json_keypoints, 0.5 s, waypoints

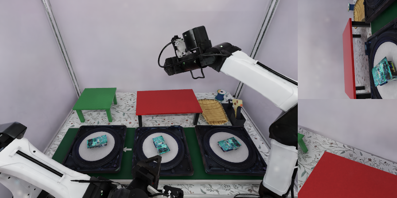R 421 -93 378, 79 37 -48, 42 -91 1, 78. L 64 -16 199, 82 -54 -18, -19 4 -98, 44. Camera -200 -4 667, 80 3 -60, 2 -100 -2
{"right": {"points": [326.2, -137.2, 435.9, 400.7, -48.6, 377.6, 442.2, -137.5, 378.1]}, "left": {"points": [-34.6, 49.4, 220.9, 57.7, -14.4, 167.8, 69.8, -17.0, 230.3]}}

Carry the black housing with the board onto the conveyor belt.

{"right": {"points": [326.3, -137.2, 436.3, 400.7, -48.6, 377.7, 442.2, -137.5, 378.3]}, "left": {"points": [-35.5, 49.7, 209.5, 54.3, -12.2, 150.2, 65.9, -21.9, 212.2]}}
